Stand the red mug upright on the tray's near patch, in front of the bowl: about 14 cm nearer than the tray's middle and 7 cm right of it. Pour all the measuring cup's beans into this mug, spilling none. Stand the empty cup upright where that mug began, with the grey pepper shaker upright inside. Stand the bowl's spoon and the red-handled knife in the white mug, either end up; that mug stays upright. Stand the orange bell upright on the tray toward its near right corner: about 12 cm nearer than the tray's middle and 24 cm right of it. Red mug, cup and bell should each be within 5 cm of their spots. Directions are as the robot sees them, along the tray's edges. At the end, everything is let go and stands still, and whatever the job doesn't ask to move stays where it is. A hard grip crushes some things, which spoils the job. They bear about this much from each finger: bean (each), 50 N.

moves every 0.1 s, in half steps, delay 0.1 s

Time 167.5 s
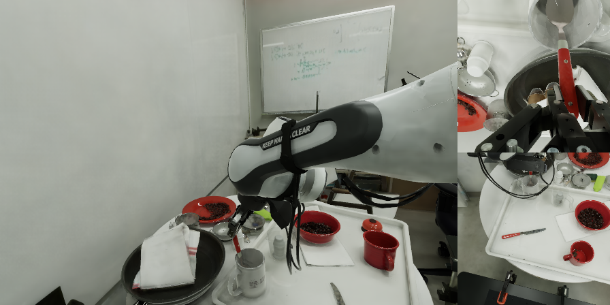C514 R498589386458588523451500413021e590495284

R502498499500500500517
R502498499500500500509
hold
hold
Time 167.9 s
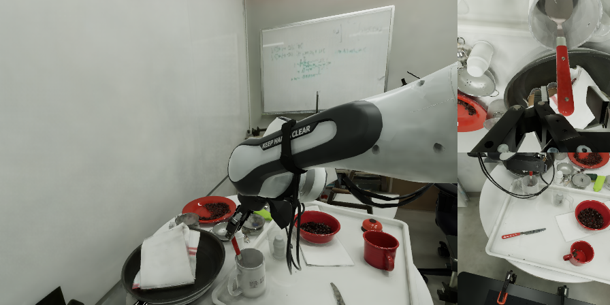C514 R498589386458588523451500413042e590495283

hold
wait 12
R515458491
R529416482
R552428463497512497500
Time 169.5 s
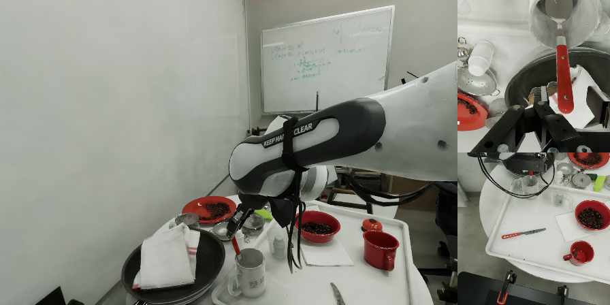C514 R499587386458587524451500413042e592494282

R571458443491524496500
R570494441489526493500
R574524442490532491500
R574536448494536490500
